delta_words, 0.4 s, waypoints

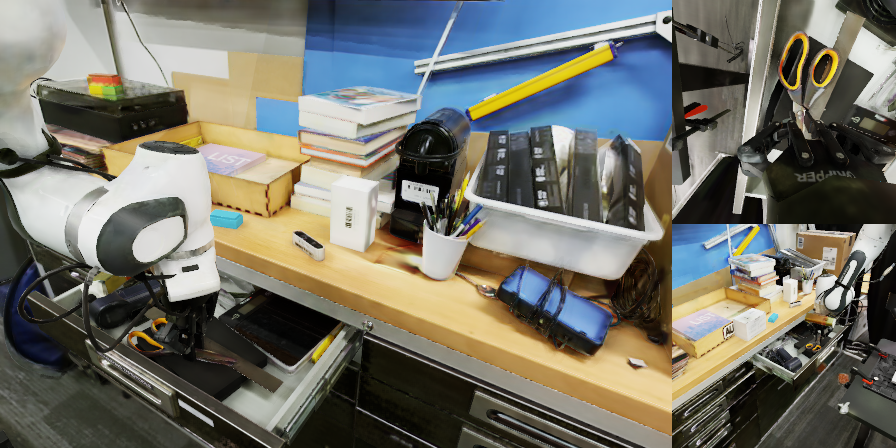R -219 489 461, -7 100 1, 28 1 96, 22. Camera 730, 2 47 88, 100 -4 0

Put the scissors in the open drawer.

R right 6 up 2 away 19 tipaway 1 ccw 2 close 21
